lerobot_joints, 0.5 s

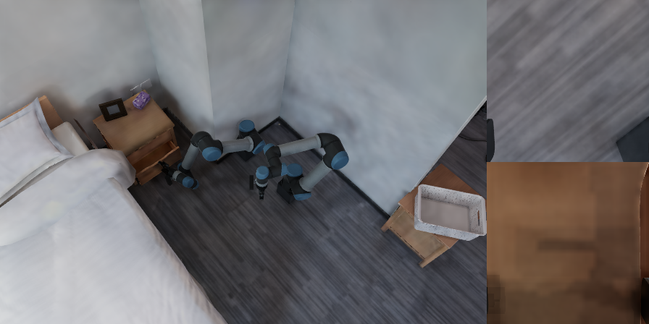R joints -192 -29 93 -218 -153 -63, 651 -480 217, 20 -96 -20, -2 -21 98, 85. L joints -204 -117 116 -88 -90 18, 322 251 457, -1 0 -100, -67 -74 1, 85. Camera 1203 1055 2947, -33 -37 -87, -75 66 0
{"right_j1.pos": -192.2, "right_j2.pos": -29.2, "right_j3.pos": 93.3, "right_j4.pos": -218.5, "right_j5.pos": -153.3, "right_j6.pos": -63.2, "right_grip.pos": 100, "left_j1.pos": -204.5, "left_j2.pos": -117.4, "left_j3.pos": 116.3, "left_j4.pos": -88.3, "left_j5.pos": -90.1, "left_j6.pos": 17.7, "left_grip.pos": 100}

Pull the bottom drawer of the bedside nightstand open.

{"right_j1.pos": -189.5, "right_j2.pos": -29.5, "right_j3.pos": 93.9, "right_j4.pos": -215.6, "right_j5.pos": -155.3, "right_j6.pos": -60.5, "right_grip.pos": 100, "left_j1.pos": -204.5, "left_j2.pos": -117.4, "left_j3.pos": 116.3, "left_j4.pos": -88.3, "left_j5.pos": -90.1, "left_j6.pos": 17.7, "left_grip.pos": 100}
